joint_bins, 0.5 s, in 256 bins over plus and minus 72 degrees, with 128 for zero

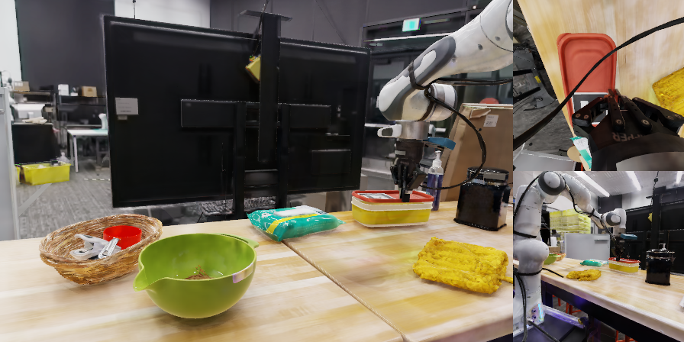R joints -7 5 -25 -114 3 118 -100, 484 -298 87, -1 0 -100, -92 40 1, 10. Camera -31 618 318, 79 -58 -17, -59 -81 3

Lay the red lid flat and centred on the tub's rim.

128 128 128 128 128 128 128 1
